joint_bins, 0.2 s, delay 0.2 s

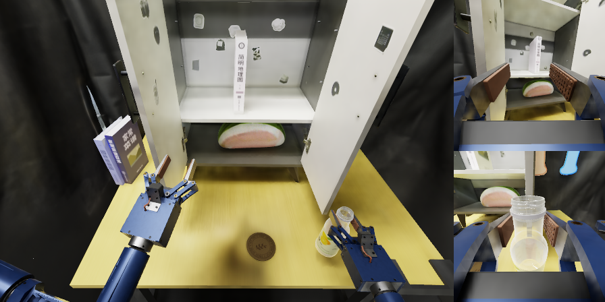R joints -72 53 -133 -65 106 104, 358 -307 225, 99 -2 -14, -2 -100 1, 39. L joints 54 71 -114 72 95 -105, 394 111 389, 94 -26 23, -28 -96 5, 59. Torso joints 78. Base. Camera 20 1 730, 77 0 -64, 0 -100 0

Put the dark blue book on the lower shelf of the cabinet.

128 128 128 128 128 128 112 136 75 102 122 114 104 221 128 128 128 128
